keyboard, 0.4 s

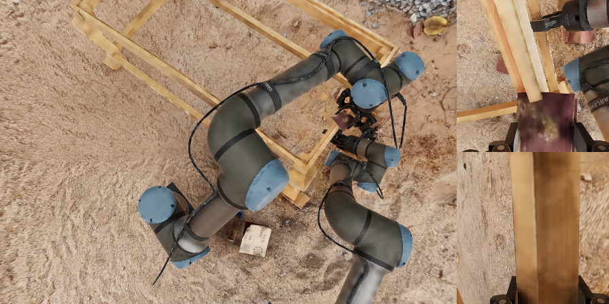R 441 1431 513, -57 64 52, 53 77 -36, 53. L 391 1066 440, -22 97 -9, 59 6 -80, 56. Camera 1554, 0 96 29, 100 0 0

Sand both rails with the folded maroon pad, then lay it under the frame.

R> x41 L> d9 r1 w10 j1 x41
